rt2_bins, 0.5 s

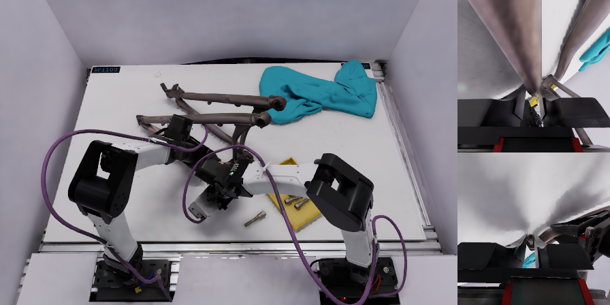R 259 46 35, 32 22 -92, 60 71 38, 17. L 336 89 28, 34 -44 -83, 66 -51 54, 28. Camera -176 24 953, 51 1 -86, 0 -100 -2

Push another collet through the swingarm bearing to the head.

0 141 118 126 126 130 128 255 128 128 128 128 128 128 255
